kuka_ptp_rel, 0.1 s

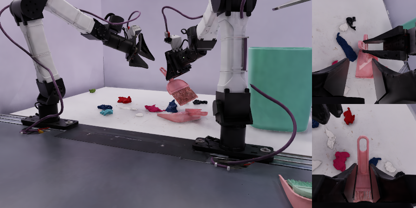R joints 30 97 60 6 -31 -26, 363 -7 143, 39 82 -43, 92 -36 14, 22. L joints -22 77 49 6 21 -34, 342 80 202, 66 -66 -35, -35 -69 63, 46. Camera -676 -364 280, 90 37 -23, 38 -93 0

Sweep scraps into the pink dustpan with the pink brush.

R: PTP_REL {A1 0.07, A2 -0.07, A3 0.01, A4 -0.20, A5 0.20, A6 -0.04}
R: GRIP(0.0)
L: PTP_REL {A1 0.00, A2 0.01, A3 0.12, A4 -0.19, A5 0.05, A6 0.02}
